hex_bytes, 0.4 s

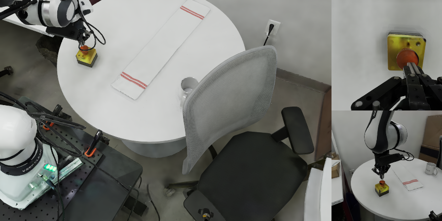R -368 974 817, 0 100 0, -95 0 31, 0. Camera 1098, 0 90 45, 100 0 0

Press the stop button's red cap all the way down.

8107FD8E97FB7FA803FFF
